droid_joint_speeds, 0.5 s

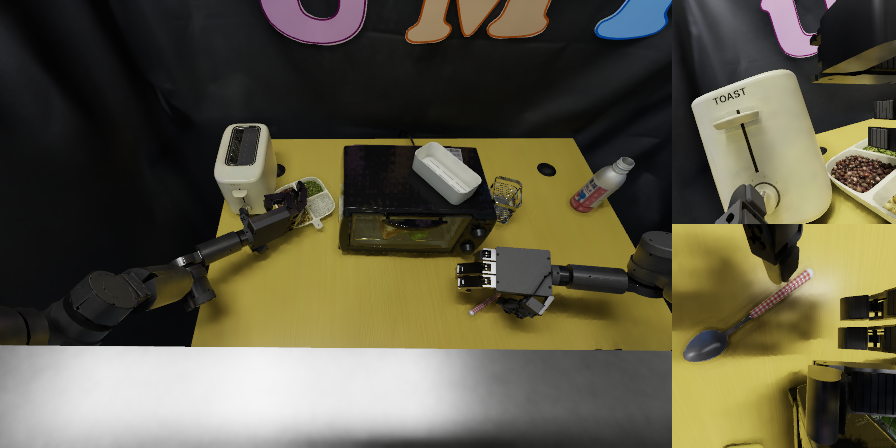R joints -89 59 -109 67 120 -71 49, 337 -355 71, 2 -1 -100, -65 -76 -1, 57, tips -59 -59 142, -74 -124 140, -49 -141 138, -6 -90 64. L joints -112 -96 -134 8 -74 -59 72, 594 205 82, 82 55 -15, 57 -80 17, 128, tips -60 47 147, -94 190 126, -73 218 120, -11 105 32. Torso joints 124. Base. Camera 61 0 805, 53 1 -85, 1 -100 0

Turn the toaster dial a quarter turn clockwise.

[0.00, 0.00, 0.00, 0.00, 0.00, 0.00, 0.00, 0.51, 0.000, 0.000, 0.000, 0.000, 0.000, 0.000, 0.000, 0.000, 0.000, 0.000, 0.000, 0.000, -0.05, 0.02, -0.16, -0.16, 0.09, 0.04, 0.12, 0.01, 0.000, 0.000, 0.000, 0.000, 0.000, 0.000, 0.000, 0.000, 0.000, 0.000, 0.000, 0.000, 0.000, 0.000, 0.000, 0.002]
